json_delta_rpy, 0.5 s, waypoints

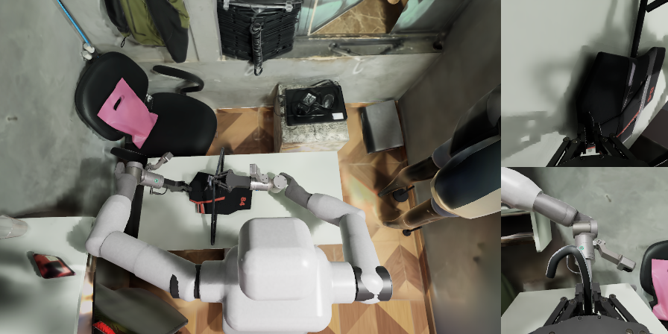R 365 214 171, 1 97 23, 100 0 -3, 11. L 363 345 31, -2 -68 -74, 6 -74 68, 10. Camera 15 54 1277, 34 2 -94, 1 -100 -2

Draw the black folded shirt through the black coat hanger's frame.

{"right": {"position": {"x": 0.0, "y": 0.0, "z": 0.1}, "rotation": {"roll": 0.0, "pitch": 0.0, "yaw": -0.1}, "grip": 0.00}, "left": {"position": {"x": 6.8, "y": 6.3, "z": 3.2}, "rotation": {"roll": -0.7, "pitch": -0.9, "yaw": 0.1}, "grip": 0.00}}
